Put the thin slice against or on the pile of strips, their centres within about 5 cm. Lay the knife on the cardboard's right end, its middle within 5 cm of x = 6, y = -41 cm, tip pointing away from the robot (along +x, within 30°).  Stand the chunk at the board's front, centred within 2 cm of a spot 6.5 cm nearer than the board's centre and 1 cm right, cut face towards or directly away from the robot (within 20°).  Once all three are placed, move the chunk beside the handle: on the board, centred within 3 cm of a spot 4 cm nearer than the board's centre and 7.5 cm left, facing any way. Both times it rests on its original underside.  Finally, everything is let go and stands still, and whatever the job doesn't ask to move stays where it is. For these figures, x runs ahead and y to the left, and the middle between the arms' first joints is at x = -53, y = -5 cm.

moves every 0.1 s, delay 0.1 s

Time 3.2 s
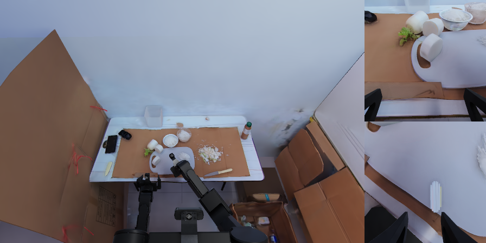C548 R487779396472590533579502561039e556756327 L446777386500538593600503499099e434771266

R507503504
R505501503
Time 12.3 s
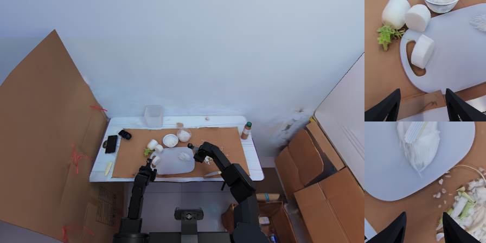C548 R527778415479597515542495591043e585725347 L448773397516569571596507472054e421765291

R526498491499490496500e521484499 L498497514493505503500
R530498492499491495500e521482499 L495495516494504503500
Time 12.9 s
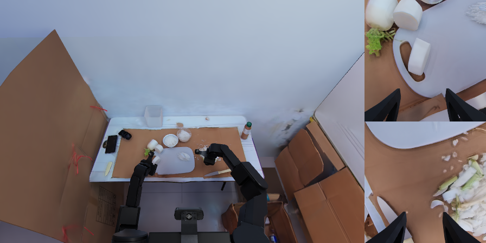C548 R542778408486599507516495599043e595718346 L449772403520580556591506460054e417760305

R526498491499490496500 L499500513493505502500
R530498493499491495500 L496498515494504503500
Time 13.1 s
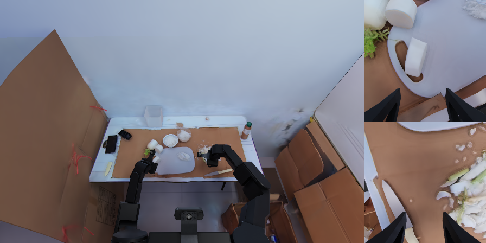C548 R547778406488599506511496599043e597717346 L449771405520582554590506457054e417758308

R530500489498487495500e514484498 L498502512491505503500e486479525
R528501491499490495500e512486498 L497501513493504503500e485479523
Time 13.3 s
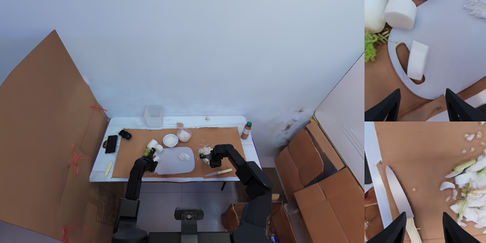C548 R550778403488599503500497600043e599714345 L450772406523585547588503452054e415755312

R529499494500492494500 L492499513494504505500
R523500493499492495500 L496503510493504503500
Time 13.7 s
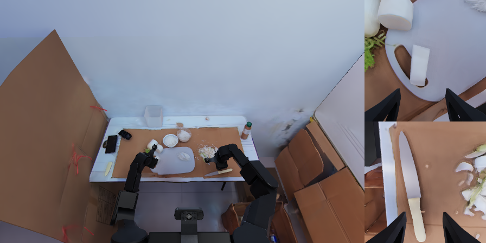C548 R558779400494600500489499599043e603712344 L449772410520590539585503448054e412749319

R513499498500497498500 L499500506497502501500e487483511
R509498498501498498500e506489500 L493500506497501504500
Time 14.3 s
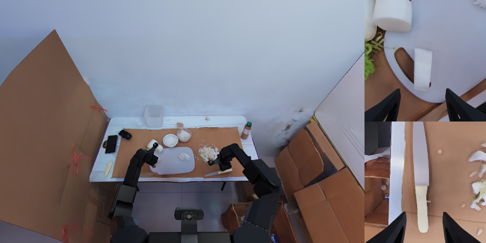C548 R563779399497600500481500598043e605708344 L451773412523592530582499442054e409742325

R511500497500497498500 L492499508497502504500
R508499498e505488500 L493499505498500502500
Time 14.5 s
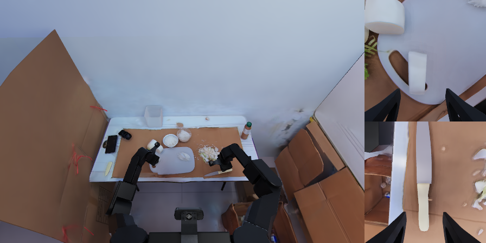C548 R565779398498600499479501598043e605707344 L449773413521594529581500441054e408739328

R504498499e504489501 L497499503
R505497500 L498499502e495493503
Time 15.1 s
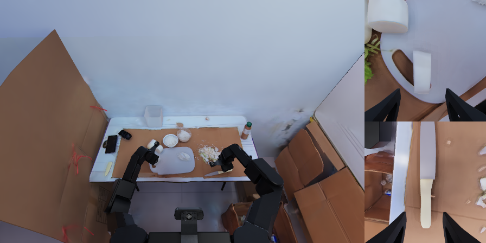C548 R566779397500600499478501598043e606705345 L449774413521594527581500441054e407738329

L499499501
hold
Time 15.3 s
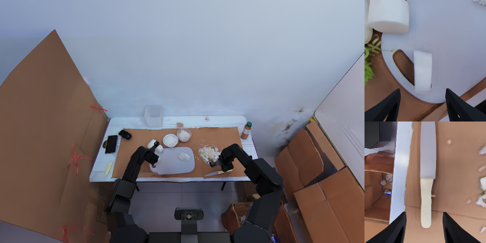C548 R566779397500600499478501598043e606705344 L449773414520594527581500441054e407738329

hold
hold
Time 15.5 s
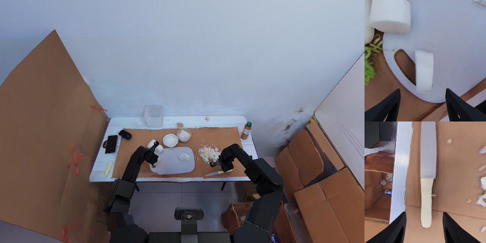C548 R566779397500600499478501598043e606705344 L449773414520594528581500441054e407737329

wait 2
R502510502 L503509503500502500500
R504519503 L505516506500503500500
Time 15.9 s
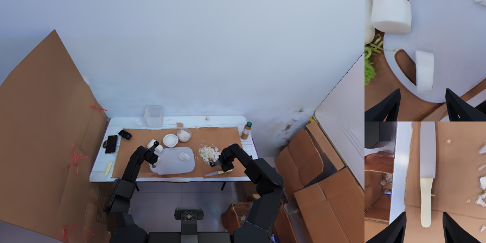C548 R566779398499600500478499597043e606706344 L449774415521593529581500441054e407737329

R502517501 L504516503
R498521496497502500500 L506516502
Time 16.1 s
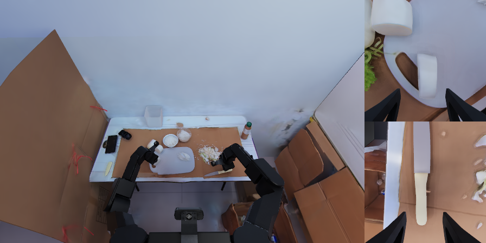C548 R568782399500600501479499598043e606707344 L448777416520594528581500441054e407737330

R495519498e492500506 L510515503499503500500e503495507
R497518499e492498506 L511515502499503500500e503494508
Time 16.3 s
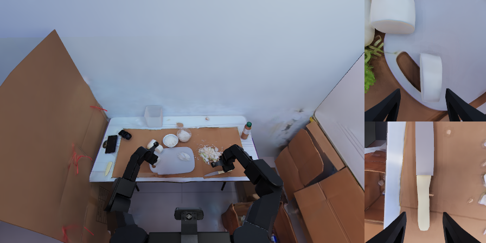C548 R567784399496600501481498598043e605707344 L449779416521594528580501440054e408736331

R503517497498499497500 L506512502
R500511501 L505510501
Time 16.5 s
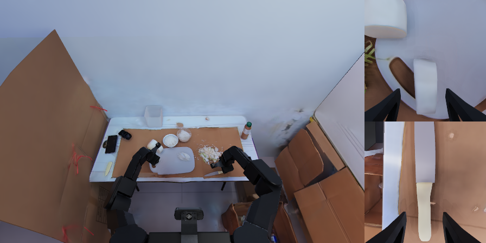C548 R568787398498600499480500598043e604707345 L450781417521594528579501439054e408735332

R498510500 L504510501
R497512498 L506509501
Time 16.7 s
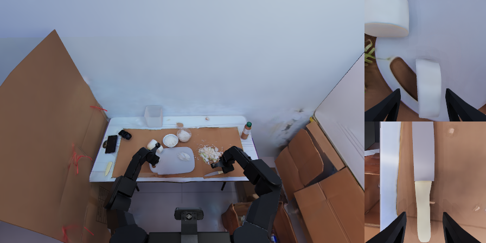C548 R568787399498600500480499598043e604707345 L449783417520594528579501439054e408735332

R498512498 L508509501
R498512498e493497506 L509508501
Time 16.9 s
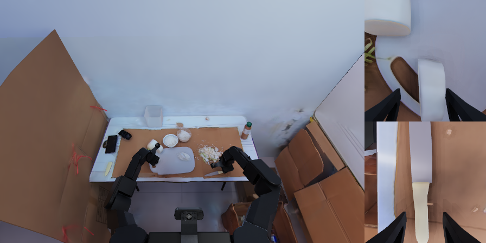C548 R568788400498600501480499598043e604707345 L449784417520594528580501439054e409735332

R498511497e494497505 L507505501
R500507497499499498500 L507502500
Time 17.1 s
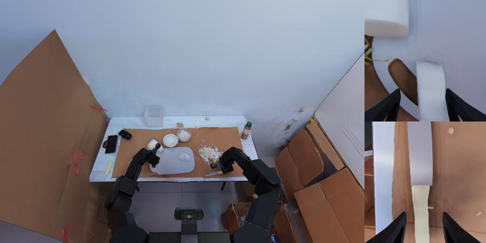C548 R569791398500600499479501598043e603707346 L450785418520594527580500439054e409735332

R497501502 L507501500
R497501501 L507501500
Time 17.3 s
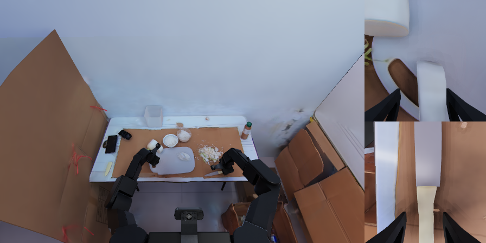C548 R569791398500600500480500598043e603707346 L449785418520594527580500439054e409735333

R498501501 L507501500
R498501500 L507501500
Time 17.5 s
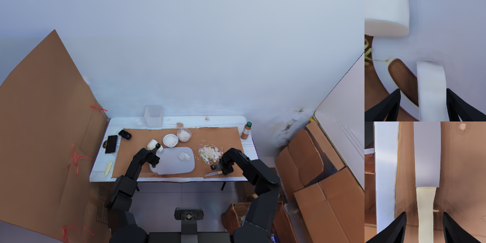C548 R569791398500600500480500598043e603707346 L450785418520594527579500439054e409735333

R497500500 L506501500
R497500501 L503500500
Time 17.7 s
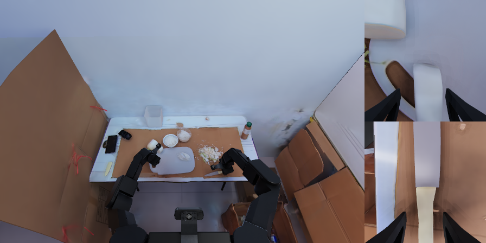C548 R569791398500600500480500598043e603707346 L451785418521594527579500439054e410735333

R497500500 L500500500
hold
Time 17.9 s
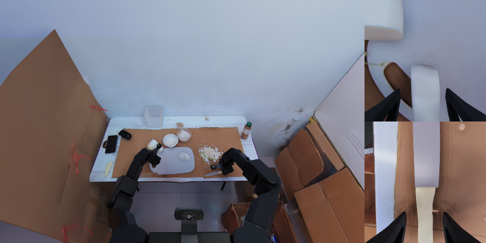C548 R568791398500600500479500598043e603707346 L451785418521594527579500439054e410735333

hold
hold
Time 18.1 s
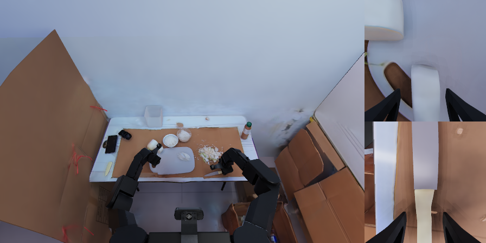C548 R568791398500600500479500598043e602707346 L451785418521594527579500439054e410735333

R500500500499500500465 L500500499500500500460
R500501500499500500465 L500500500500500500460
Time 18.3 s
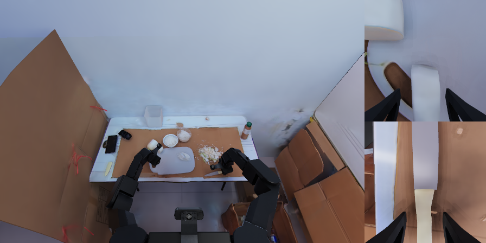C548 R568791399499600500480500598024e602707346 L451785418521594527579500439034e410735333

R500500501500500500479 L500500500500500500474
R500500500500500499490 L500500499500500500489
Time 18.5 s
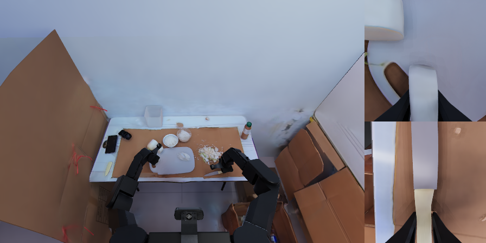C548 R568791399499600500480500598019e602707346 L451785418521594527579500439027e410735333

R500500500500500499490 L500500500500500500489
R499500500500500500490 L500500500500500500489
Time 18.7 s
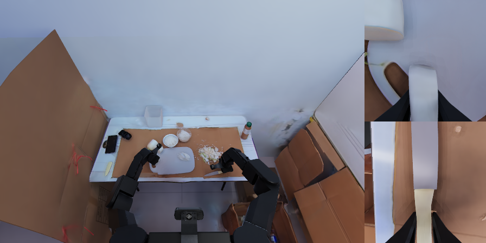C548 R568791399500600500480500598019e602707346 L451785418521594527579500439027e410735333

R499490500 L500494499
R499479500 L500487499
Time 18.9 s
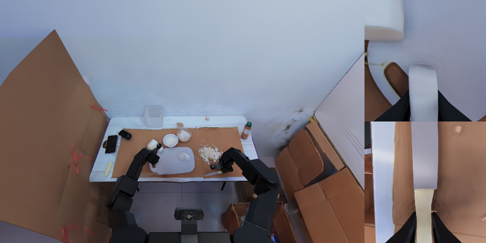C548 R568791398500600499481501598019e602706347 L451785418520594527579500439027e410735333

R501470502 L500480500
R504466502 L502475502
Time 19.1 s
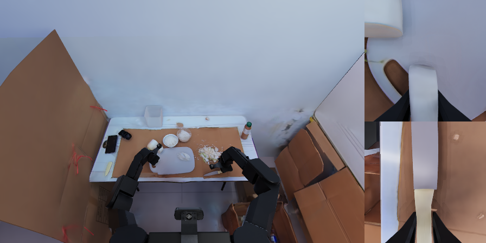C548 R566786398500600498480502598019e603705347 L452784416520595525579500438027e410735333

R507478502 L500479504
R506492501e505491498 L498486504
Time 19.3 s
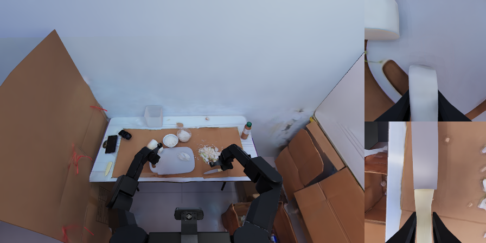C548 R567780399500600499480501598019e604702346 L453780417520595525578500438027e410735333

R503500498 L497493502
R505500498 L496495501
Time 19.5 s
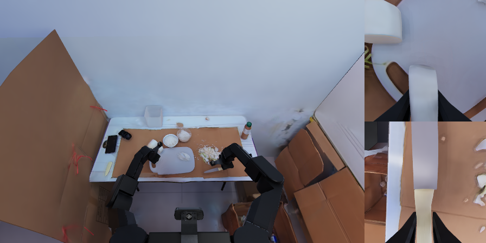C548 R567780399499600499480500598019e605701347 L453780417520594526578500438027e410735333

R504499498 L496495501
R505499498 L496495501
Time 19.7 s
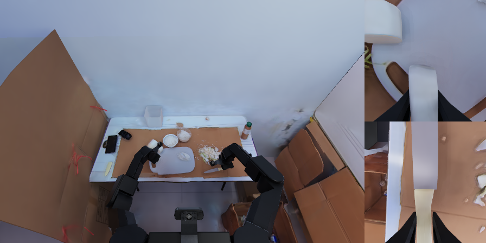C548 R567780399500600500480500598019e605701346 L452780417520594526578500438027e409734333

R504499499 L497496501
R503500499 L500497501
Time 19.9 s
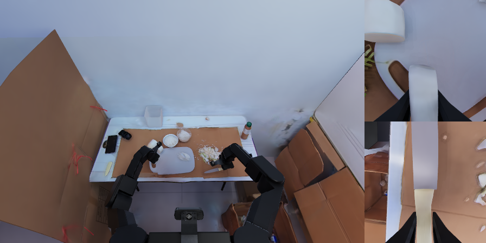C548 R568780399500600500480500598019e605701346 L452779417520594526579500438027e409734333

L501498501
hold
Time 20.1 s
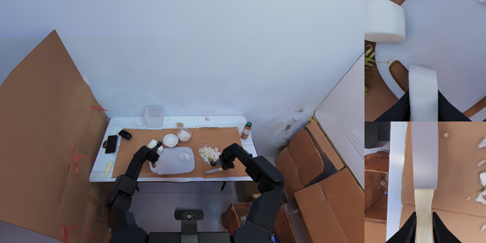C548 R568780399500600499480500598019e605701346 L452779417520594526579500438027e409734333

hold
hold
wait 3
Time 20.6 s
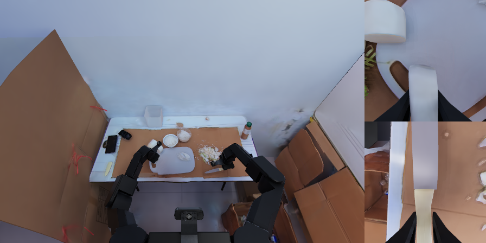C548 R567780399499600499481500598019e605701346 L452779417521594526578500437027e409734333

hold
R505499503500507500490 L506500497500505500490
R510499505500515500490 L511500495500510500490
R518500507500519499490 L513500495500511500490
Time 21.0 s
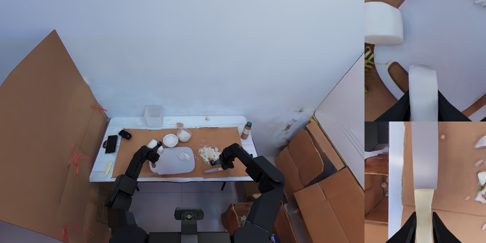C548 R567779400499600500488500599019e606701346 L453778417523594526575500434027e409734334

R522501507499521499490 L514501495500511500490
R522503506499521499490 L514504494499511501490
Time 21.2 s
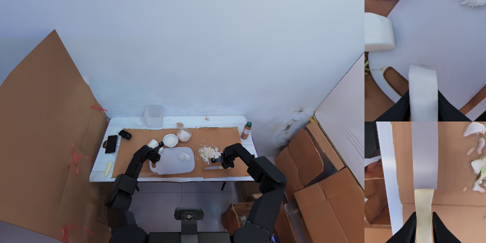C548 R570778401498600500503500600019e607700345 L456777416525594525569500428027e409733334

R519504506499520499490 L513505493499511501490e500490508
R518504504499519499490 L513505494499511501490e500489509
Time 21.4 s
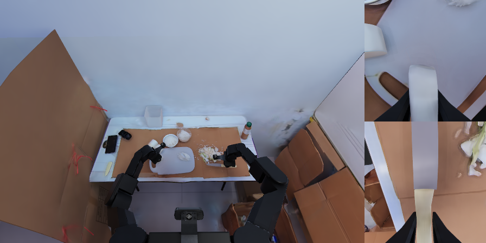C548 R574777404499600501520499598019e609700344 L461777414529593522561500421027e409731336

R518504504499520499490 L510506494499512503490
R518506502499520500490 L506506494498510502490
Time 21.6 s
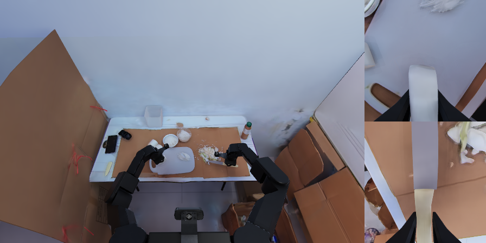C548 R576777404500600501530499595019e609700343 L463776414529593521555501417027e410730337

R518505504499520500490 L510506494498510501490
R517504504499520501490 L512506494499510501490
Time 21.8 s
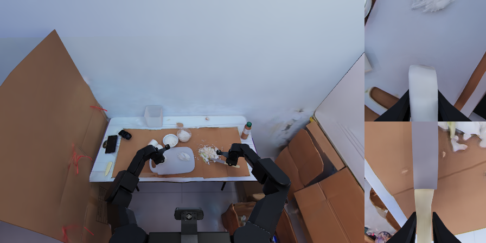C548 R580777406500600501546500589019e611701342 L464776413530594518548501412027e410728338

R516503505499520501490 L514506494499511501490
R517504504499520500490 L517505493498511500490
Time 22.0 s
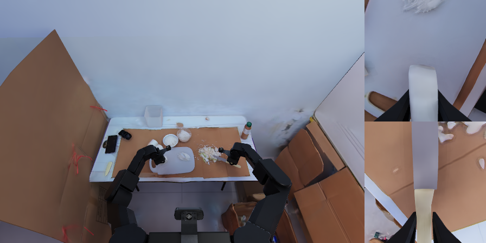C548 R582777407500600500555500584019e611701341 L466777412531594516542502409027e411728339

R517504504499520500490 L516505494498511500490
R516505504499520501490 L515505494499511501490e508491510
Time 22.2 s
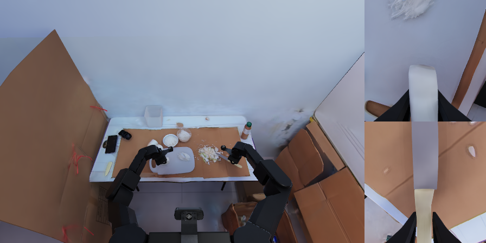C548 R584777408500600500566500575019e612702341 L469776410533594513535501406027e412727341

R517505504500520500490 L514506494499511501490e508491511
R517508503499520500490 L514507494499511501490
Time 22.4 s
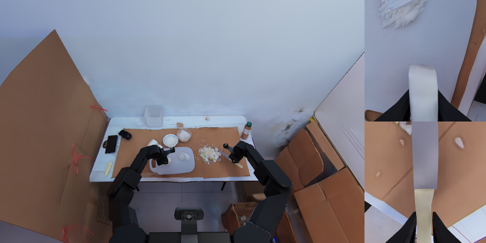C548 R588777410500600501578499563019e612702340 L473776409534593510525501403027e413725343

R516510502499520501490 L513509495498510501490
R514514503499520501490 L513512494498511502490
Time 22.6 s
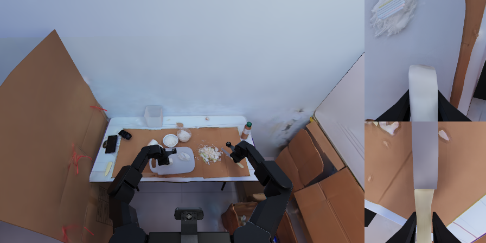C548 R590777411500600501584499554019e613703340 L475777408535593508519501402027e415724344

R510516501499519501490e495505503 L512513495499511502490
R506519500498520500490e494506504 L510514495499510501490
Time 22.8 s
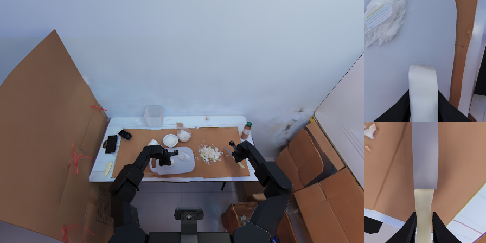C548 R594780412499600501593501537019e612704340 L478778407535593505509502400027e418723346

R504520499498518498490 L509516495498510501490
R499520500499513500490 L506516496498506502490
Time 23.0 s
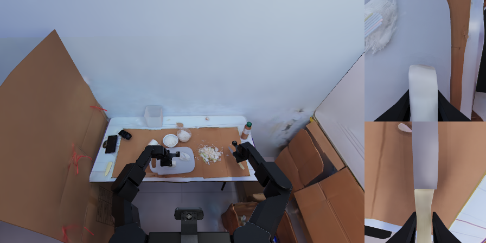C548 R596781412501600501596499527019e612705340 L479780406536593502503502400027e419722347

R494522497498508501490 L504513498498502502490
R494518498498506501490 L502511498
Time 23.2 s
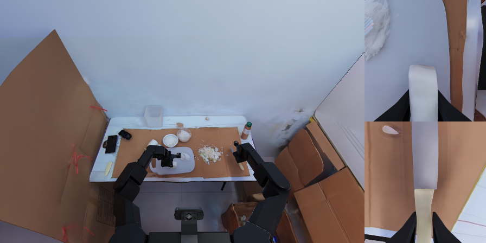C548 R595785411501600500598499521019e610706340 L480782406535594501501501400027e421722348

R495513500499504501490 L501510498499501501490
R496511500500503502490 L502508497
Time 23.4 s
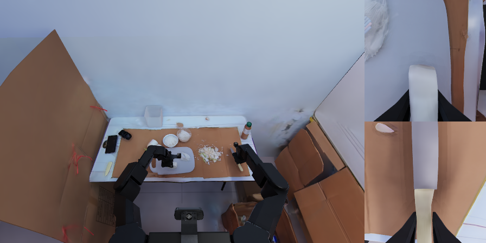C548 R595786412501600500598499520019e610707341 L480783407535594502501501400027e421722348

R496513499 L503508497
R497515497 L503509497
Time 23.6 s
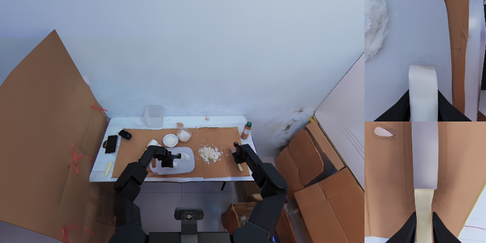C548 R595787412500600501598500518019e609708341 L480783407536593502501501400027e421722348

R496515498 L504510496
R495511499e493502505 L502510496
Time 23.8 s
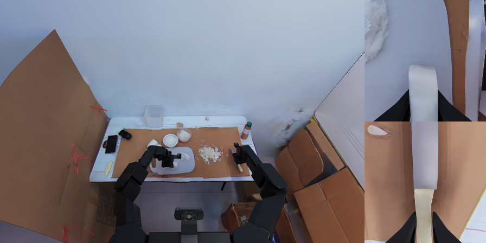C548 R595789412500600501598500518019e609708341 L481783407536593502500502400027e422722349

R496508499e494500504 L501509496
R499507498 L501509496
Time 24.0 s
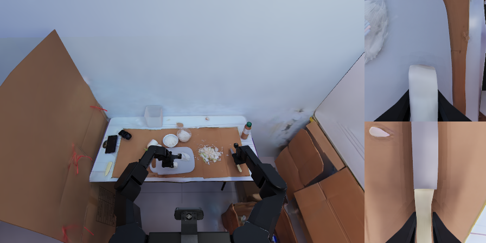C548 R594791411499600500598501517019e609708341 L481783407536593502500502400027e422722349

R499502502 L501509495
R498501502 L501508495
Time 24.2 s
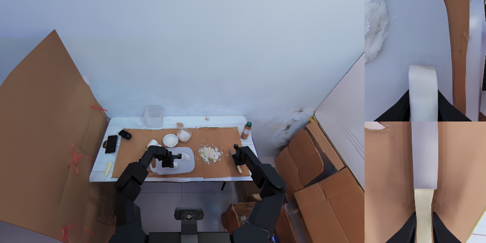C548 R595791411499600500599501517019e608708341 L481783407536593502500502400027e422722349

R497501502 L501508495
R497501501 L501508496
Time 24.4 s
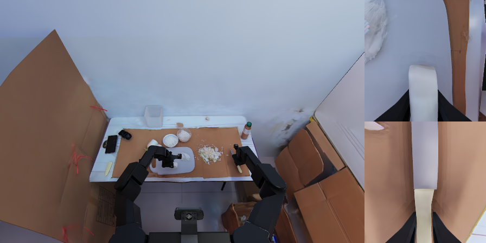C548 R594791411499600500599501517019e608709342 L481784406535594501500501400027e422722349

R498501501 L500505497
L499503498
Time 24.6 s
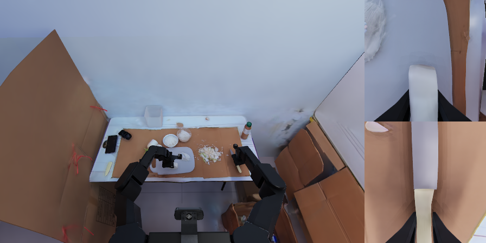C548 R594791411499600500599501517019e608709342 L481784406535594501500501400027e423722349

L500503498
L499502498
